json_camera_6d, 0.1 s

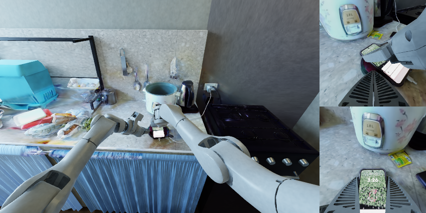R -15 128 926, -7 27 96, 100 -5 9, 80. L -76 167 876, 46 27 85, 77 34 -53, 0. Base. Camera 626, 1 -85 -53
{"right": {"position": [-0.015, 0.128, 0.926], "rotation": [-0.070, -0.961, 0.267, 0.995, -0.048, 0.086], "gripper": 0.080}, "left": {"position": [-0.076, 0.167, 0.876], "rotation": [0.432, -0.901, 0.048, 0.774, 0.343, -0.533], "gripper": 0.000}, "base": [0.000, 0.000, 0.000]}

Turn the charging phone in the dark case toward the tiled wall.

{"right": {"position": [-0.014, 0.128, 0.926], "rotation": [-0.062, -0.962, 0.264, 0.996, -0.044, 0.072], "gripper": 0.075}, "left": {"position": [-0.079, 0.172, 0.877], "rotation": [0.433, -0.899, 0.063, 0.778, 0.337, -0.531], "gripper": 0.000}, "base": [0.000, 0.000, 0.000]}
